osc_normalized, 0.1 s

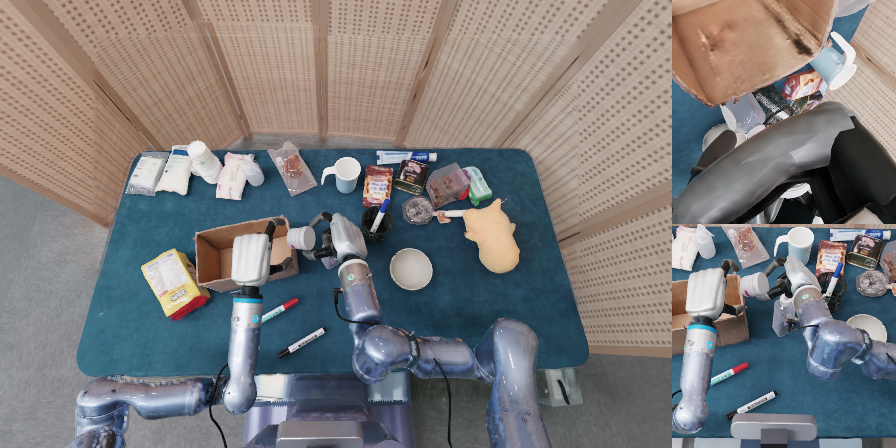R 433 47 228, 10 89 -44, 98 -15 -9, 58, tips -15 90 125, -31 139 144, -34 76 91, -46 74 79, -60 76 58. L 428 107 216, 52 -60 -61, 82 16 54, 77, tips 6 80 131, 18 150 139, 25 79 87, 42 76 78, 55 78 64. Camera 224 -10 866, 36 0 -93, 3 -100 1

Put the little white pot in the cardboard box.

[0.000, 0.000, 0.000, 0.000, 0.000, 0.000, 0.75, 0.000, 0.000, 0.000, 0.000, 0.000, 0.000, 0.000, 0.000, 0.000, 0.000, 0.000, 0.000, 0.000, 0.000, 0.000, 0.016, -0.045, -0.006, 0.000, 0.000, 0.000, -0.41, 0.000, 0.000, 0.000, 0.000, 0.000, 0.000, 0.000, 0.000, 0.000, 0.000, 0.000, 0.000, 0.000, 0.000, 0.000]
